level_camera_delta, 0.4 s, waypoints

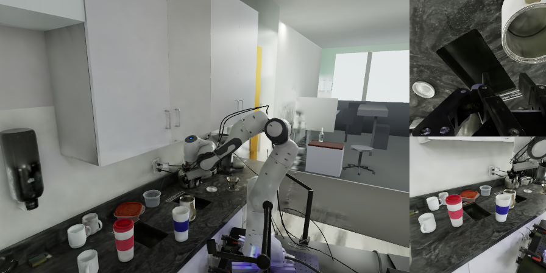R -78 615 1378, -1 93 37, -91 14 -39, 40. Camera 817, 0 22 98, 100 0 0

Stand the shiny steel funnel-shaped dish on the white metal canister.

R596508652520517470501
